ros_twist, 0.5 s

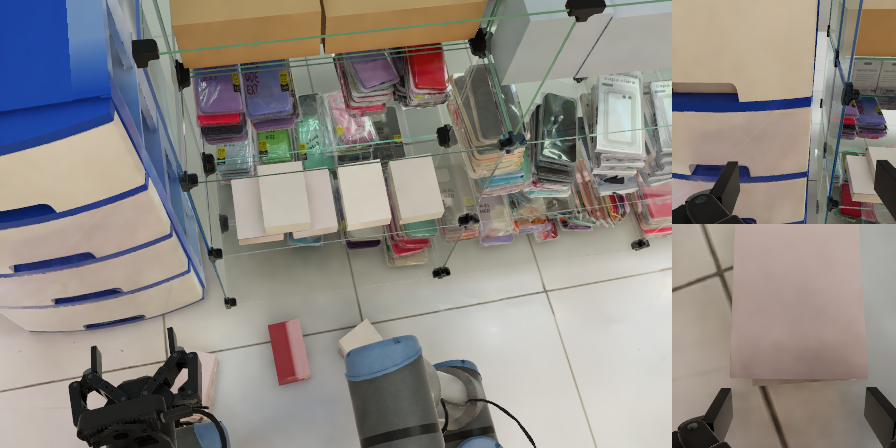R 203 242 63, 36 -13 -93, -34 -94 0, 87. L 217 184 699, 94 10 -33, 10 -99 0, 88. Camera -3 -5 1527, 38 -10 -92, -16 -99 4

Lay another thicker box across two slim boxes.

right_twist: {linear: {x: 0.052, y: -0.018, z: -0.001}, angular: {x: -0.08, y: -0.22, z: 0.00}}
right_gripper: {position: 0.088}
left_twist: {linear: {x: 0.000, y: 0.000, z: 0.000}, angular: {x: 0.00, y: 0.00, z: 0.00}}
left_gripper: {position: 0.088}
